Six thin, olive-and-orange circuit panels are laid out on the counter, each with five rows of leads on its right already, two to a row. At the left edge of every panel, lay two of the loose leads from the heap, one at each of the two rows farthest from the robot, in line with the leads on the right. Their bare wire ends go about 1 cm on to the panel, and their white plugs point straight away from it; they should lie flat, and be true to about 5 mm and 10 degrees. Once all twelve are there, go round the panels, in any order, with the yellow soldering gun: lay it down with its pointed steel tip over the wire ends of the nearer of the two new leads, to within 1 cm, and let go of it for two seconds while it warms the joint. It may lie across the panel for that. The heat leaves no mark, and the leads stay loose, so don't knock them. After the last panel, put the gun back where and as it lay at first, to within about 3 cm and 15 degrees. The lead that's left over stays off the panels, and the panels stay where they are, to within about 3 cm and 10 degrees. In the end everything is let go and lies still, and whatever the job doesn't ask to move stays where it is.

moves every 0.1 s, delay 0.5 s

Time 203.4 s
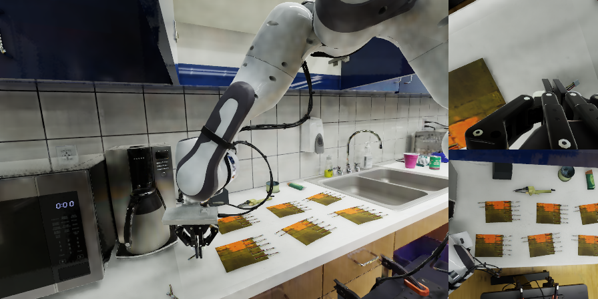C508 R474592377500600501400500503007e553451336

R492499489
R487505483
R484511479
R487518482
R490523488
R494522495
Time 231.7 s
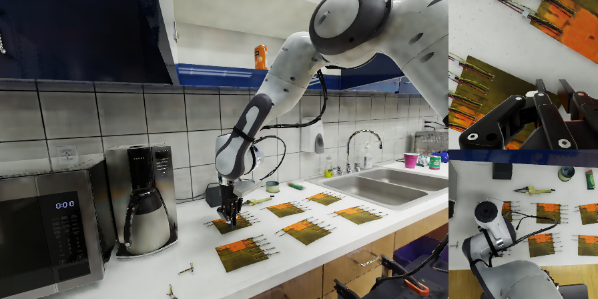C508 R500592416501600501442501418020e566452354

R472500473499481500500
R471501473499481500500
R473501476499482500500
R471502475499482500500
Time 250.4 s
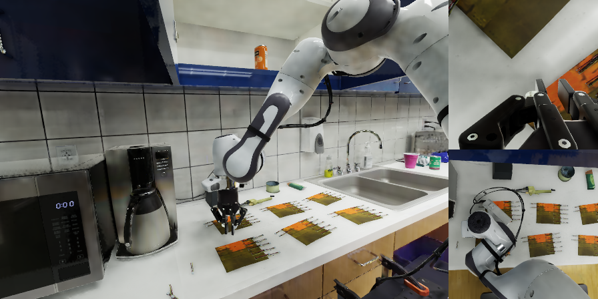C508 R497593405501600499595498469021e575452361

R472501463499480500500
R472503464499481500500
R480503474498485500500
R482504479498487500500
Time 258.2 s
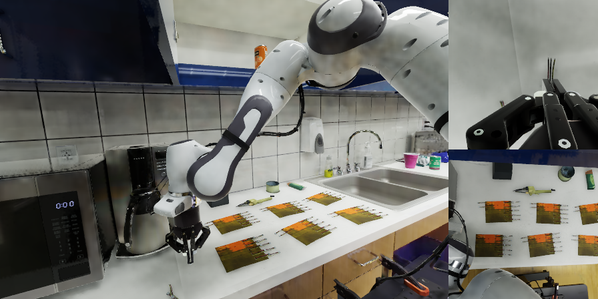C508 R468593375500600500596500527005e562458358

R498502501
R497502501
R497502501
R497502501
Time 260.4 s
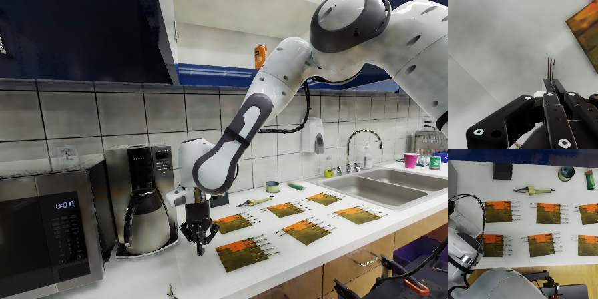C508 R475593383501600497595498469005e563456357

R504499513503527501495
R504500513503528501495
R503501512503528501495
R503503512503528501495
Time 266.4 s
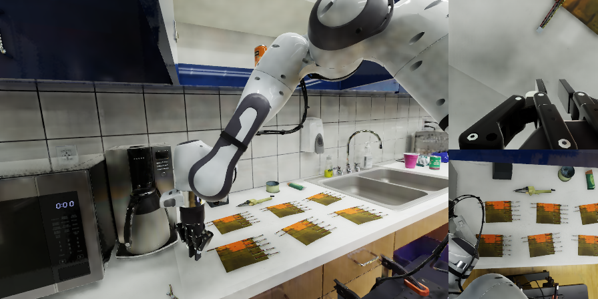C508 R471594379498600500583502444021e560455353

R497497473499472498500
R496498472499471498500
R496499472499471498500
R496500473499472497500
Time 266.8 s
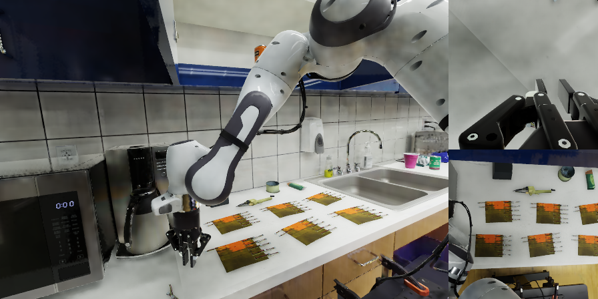C508 R468593370498600500596502471021e559455352

R499500481499480497500
R498500483499481497500
R497499485499482498500
R496499484499482498500
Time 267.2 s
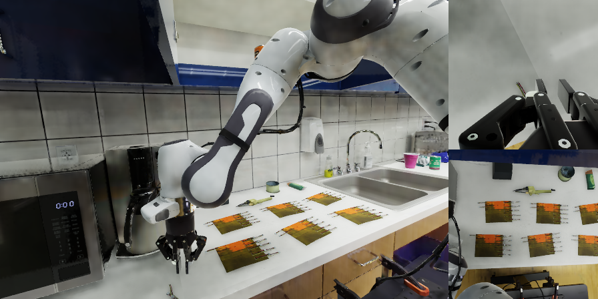C508 R465592363498600501600502498021e559455351

R497499488499486498500
R498499489499488498500
R498499491500489498500
R497500490500488498500
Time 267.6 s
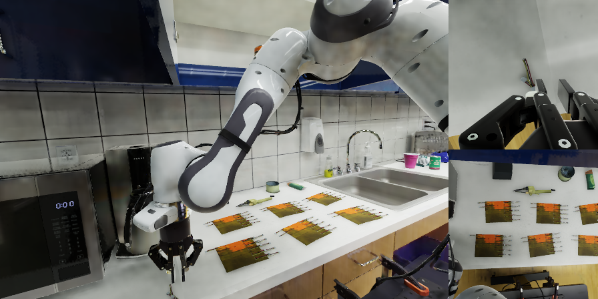C508 R464592358499600500599501516021e558456351

R497500489499488497500
R497500488499488497500
R497499491499490497500
R498499494499493498500
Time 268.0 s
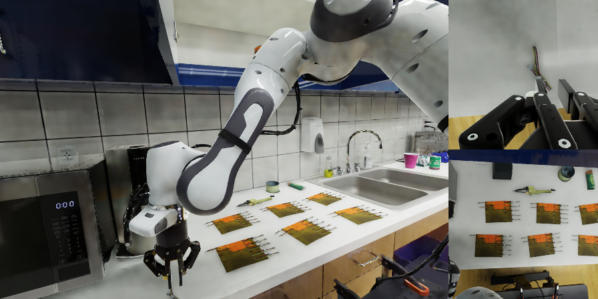C508 R463592354498600500595502530021e557456351

R499499496499495498500
R500499497500497498500
R500499497500497498500
R500499497499497498500
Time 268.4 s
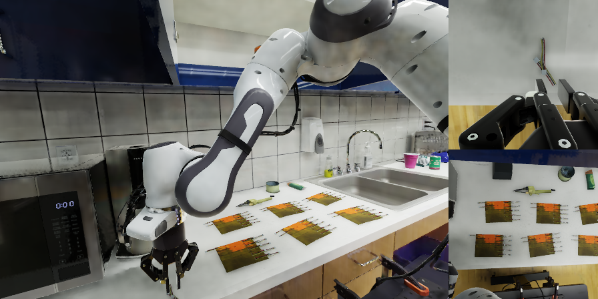C508 R462592351499600500592501539021e557456351

R500500497499498498500
R499500498
hold
hold
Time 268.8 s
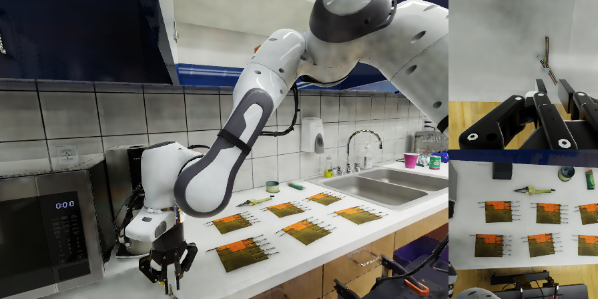C508 R461592351499600500591501542021e557457351

hold
hold
hold
hold
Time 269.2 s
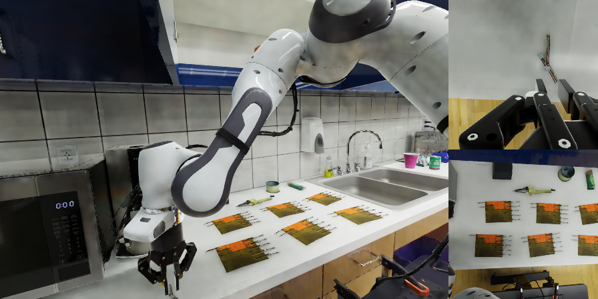C508 R461592350500600500590500544021e556457351

hold
hold
hold
hold
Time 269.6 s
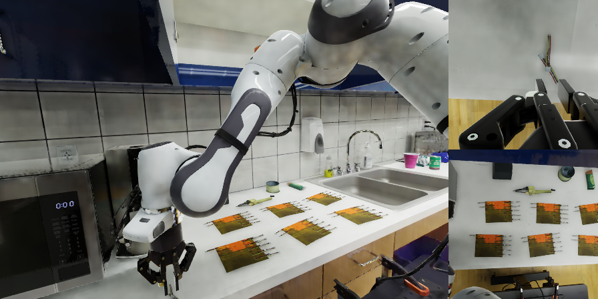C508 R461592350500600500590500544021e556457351

R501506503
R500511505501499500500
R500512505
R499515507
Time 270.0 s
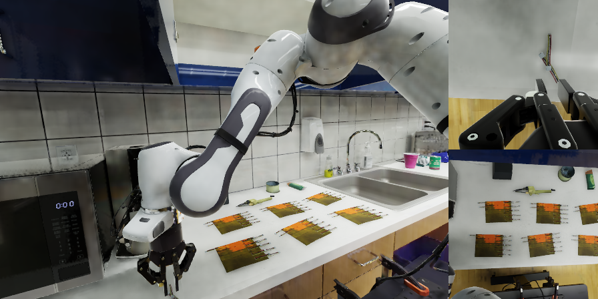C508 R461592350501600499590500544021e556458351

R498516508501498501500
R497514508
R496514507502498502500
R495514506502498502500
R494512505502498502500
R494511505502498502500
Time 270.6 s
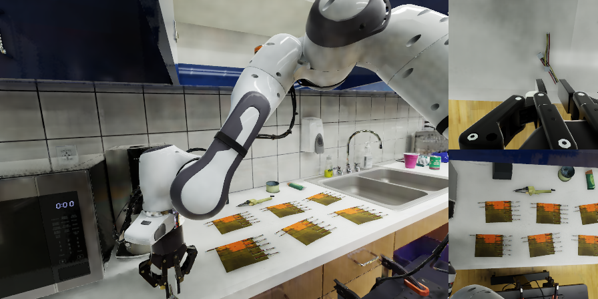C508 R462595350502600498590499544021e555459352

R494511504502498503500
R494511504503498503500
R494511504503499503500
R494509504503499503500
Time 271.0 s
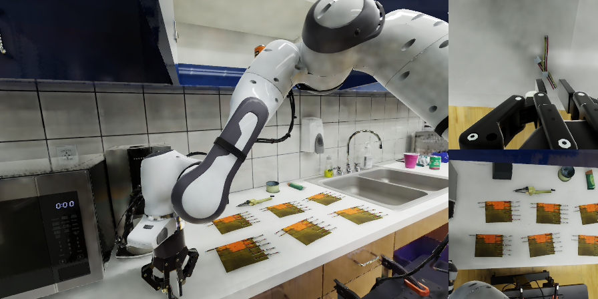C508 R463597351503600498590499544021e555460353

R493507504502499503500
R493505504502499503500
R493505504502499503500
R494505504502499503500
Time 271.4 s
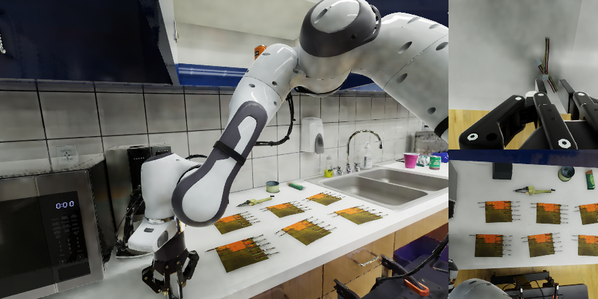C508 R463599351503600498589498545021e554462354

R495505503502499503500
R495504502502500503500
R497503501
R499503501
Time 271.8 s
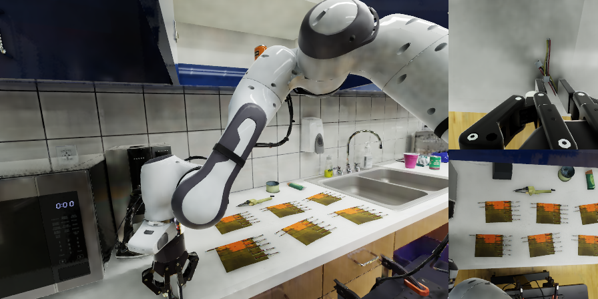C508 R463600351503600498589498545021e553462354

R500503500
R501503500
R501503500
R502503500
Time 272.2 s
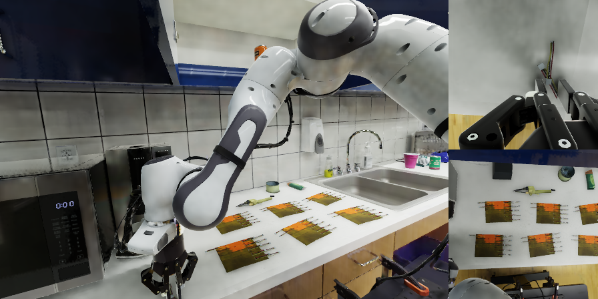C508 R461601352501600499588499547021e553463354

R502503500
R502503500
R502503500
R503503500
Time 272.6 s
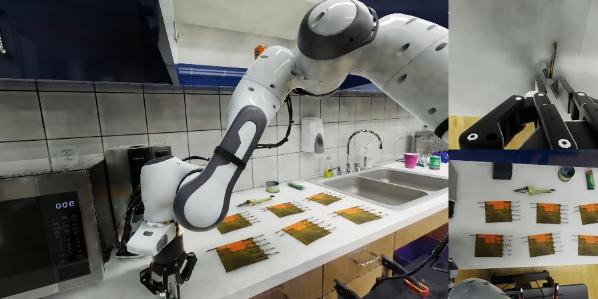C508 R461601352500600500589500546021e553463354

R503503500500500500480
R503503500500500500480
R503503499500500499482
R504503498499500499492
R504503498499500499494
R504503498499500499494
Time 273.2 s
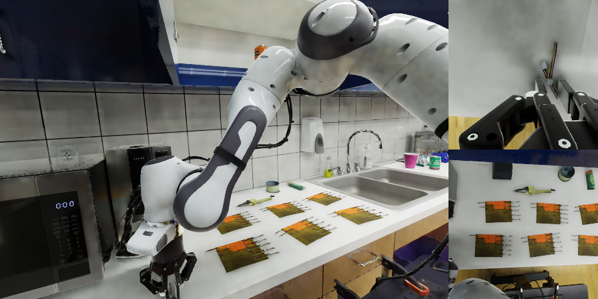C508 R460601352500600500589500546020e553463354

R504503498499500499494
R504503498
R504503498
R504503498
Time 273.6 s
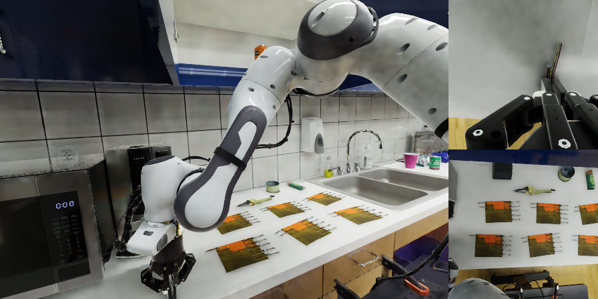C508 R460601353499600500589501546007e553463353

R504503498
R504499498
R504494498
R504489498
R504483498
R504474498
R505466498
R506467498
R509473498
R512480497499499496494
R513484496499499496494
R513486496499499496494
R513486496499499496494
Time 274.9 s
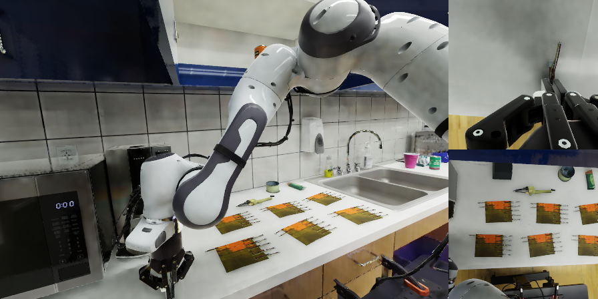C508 R459598353498600500589502546007e553462353

R511486497499499497494
R508489499
R505494500
R502499500
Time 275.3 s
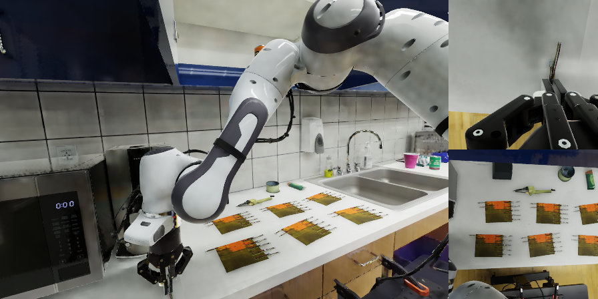C508 R458596353497600500589502545007e555460353

R500502500
R498503500
R497503500
R497502500
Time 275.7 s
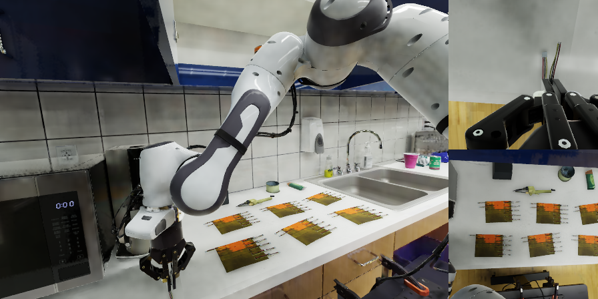C508 R461592352500600500589500546007e556458352

R497502500
R497502500
R497502500
R497502500
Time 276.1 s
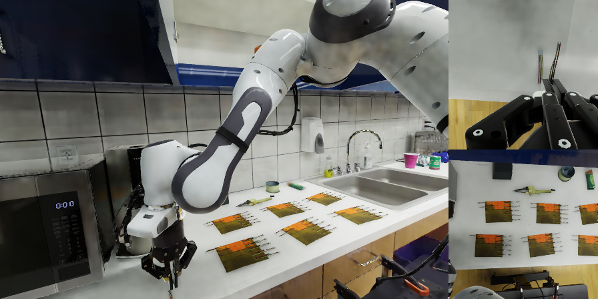C508 R462592352501600500589500546007e557457352

R497502500
R500502507500508500494
R503502513500516500494
R506501520500523500494
R508500523501527501494
R509499524501528501494
R509497523502528501494
R509495523502528501494
R509494523503529502494
R509493523503529502494
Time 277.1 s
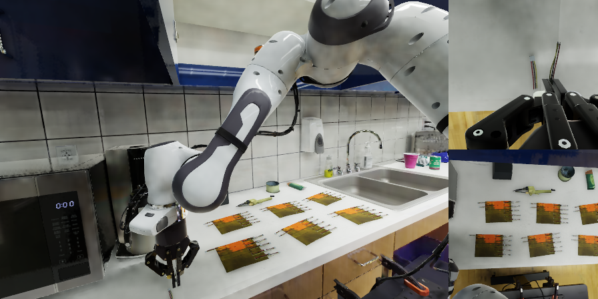C508 R463593355502600498594499533007e557457352

R511493522503529502494
R512494521503529501494
R513494520503529501494
R513494520503528501494
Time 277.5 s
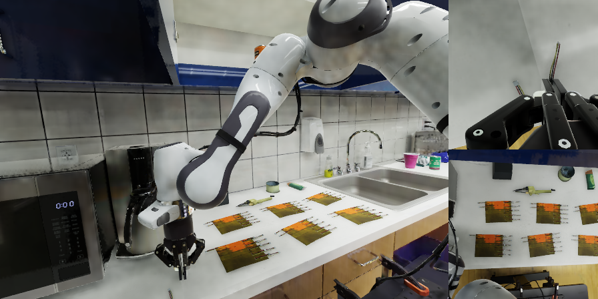C508 R466594362502600497600498507007e558457353

R513494520503528502494
R513494520503528502494
R513494520503529501494
R513495520503529501494
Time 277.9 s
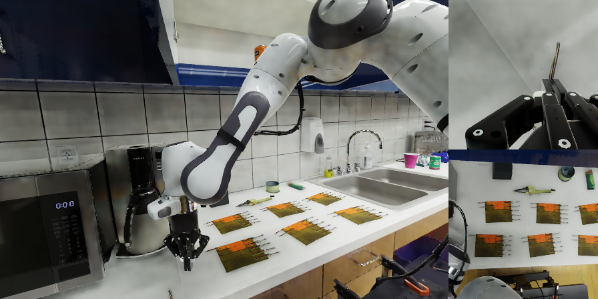C508 R469594369502600497598498478007e559456353

R513496520503529501494
R512498519504529501494
R512500518504528501494
R509499512503520501494
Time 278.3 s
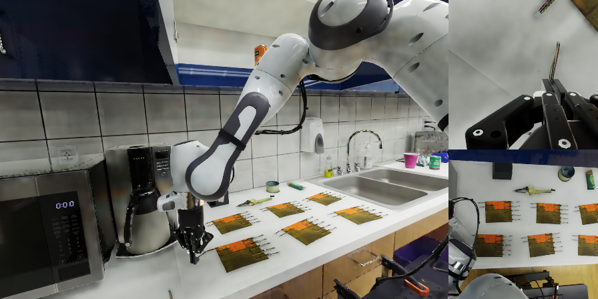C508 R472594375501600497588497453007e560456354

R507501509503518501494
R505502507503517501494
R504504506503517501494
R503504505503514501494
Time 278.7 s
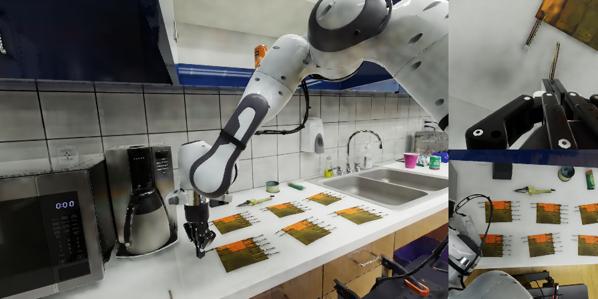C508 R475595382501600497571497430007e560456354

R502505503502510501494
R500507502502507502494
R499509501502505502494
R499509501502505502494
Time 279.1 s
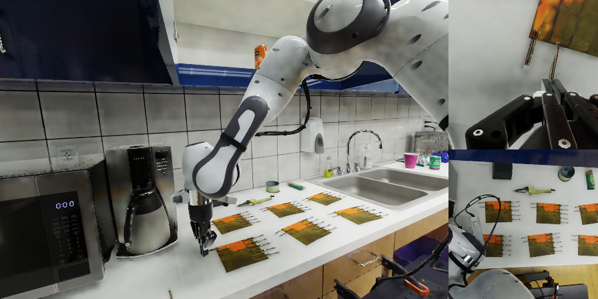C508 R477596385501600498557497418007e560456354

R499507501502504501494
R499504501502503501494
R498501501502502501494
R497499502503502502494
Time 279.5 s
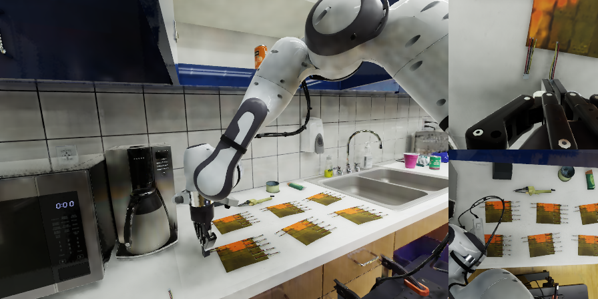C508 R478598386501600498550497414007e559456354

R497499502503502502494
R498499502503502501494
hold
hold
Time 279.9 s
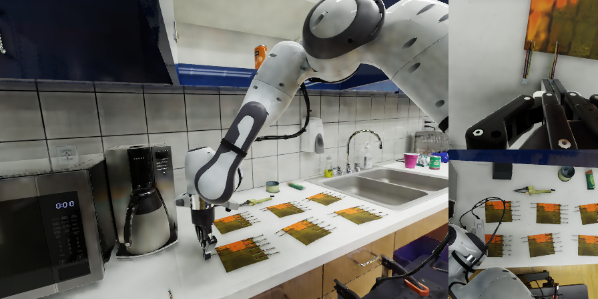C508 R479600386501600497549497413006e559457354

hold
R502498501
R502498501
R502498501
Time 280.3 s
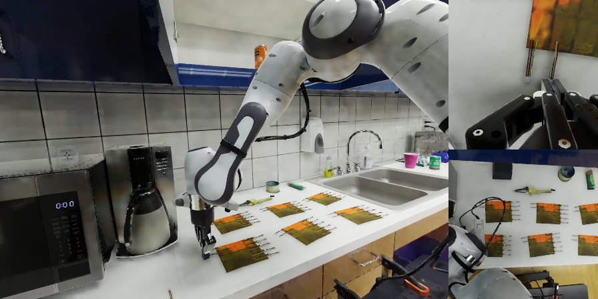C508 R478600386500600499547499412006e558457354

R502498501
R502498500
R501498500
hold
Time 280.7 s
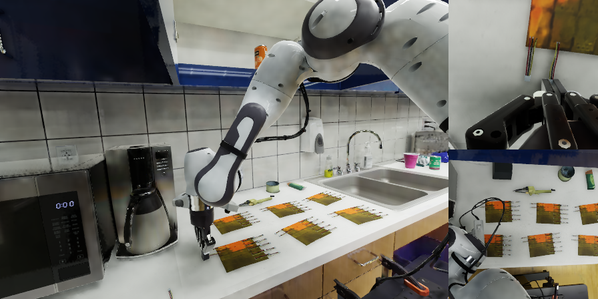C508 R477601386500600499547499412006e558457353

hold
hold
hold
hold
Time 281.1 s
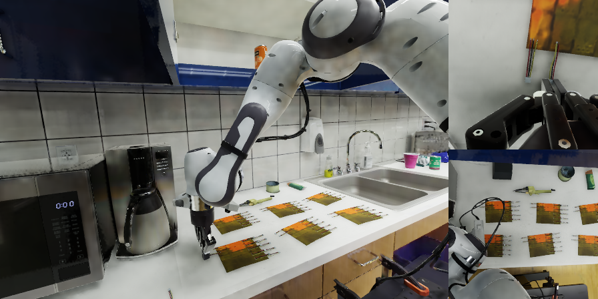C508 R478600386500600500547500412006e558457353

R500500500499500500514
R500500500499500500511
R500500500499500500511
hold
hold
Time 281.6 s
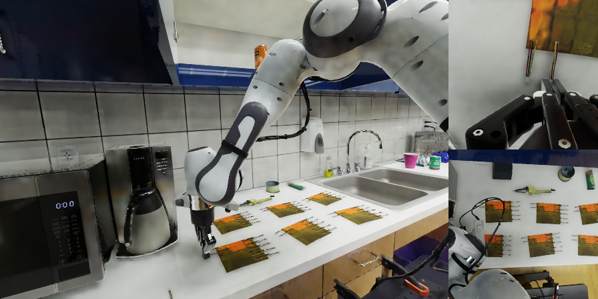C508 R478600386500600500547500412006e558457353

hold
hold
hold
R499500498
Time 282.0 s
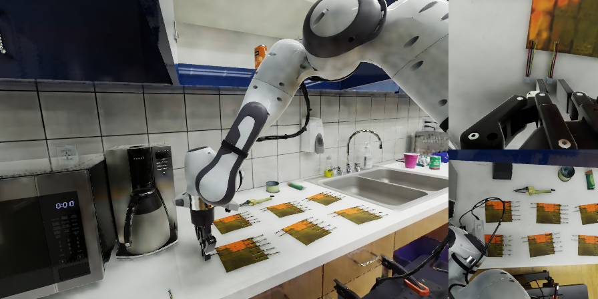C508 R478600386500600500547500412018e558457353

R499501498
hold
R500491500500500500531
R501482501500500500531
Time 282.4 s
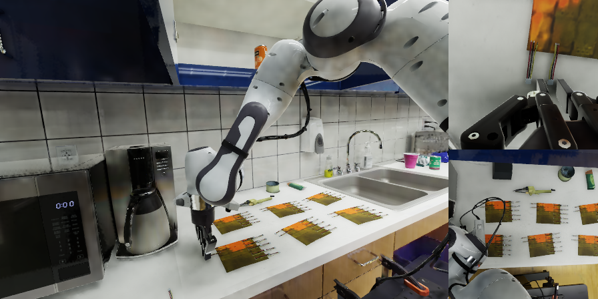C508 R478600387500600500547500412017e558457353

R506472508500500500529
R512464515500500499520
R521467524500500499511
R527473530
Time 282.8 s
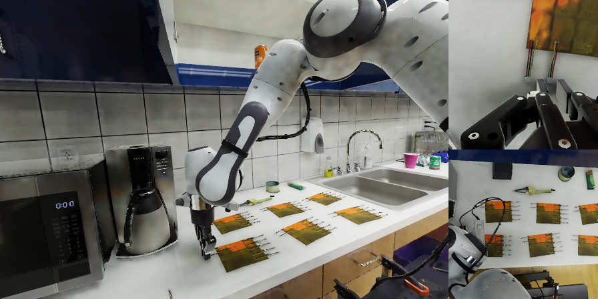C508 R478600386500600500547500412018e559457353

R530484533
R531492534
R529497534
R528499534
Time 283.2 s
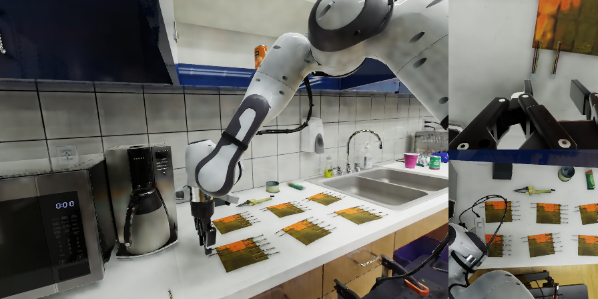C508 R478593390499600500547501412048e561454353

R527499534
R526499536
R525499537
R524499539
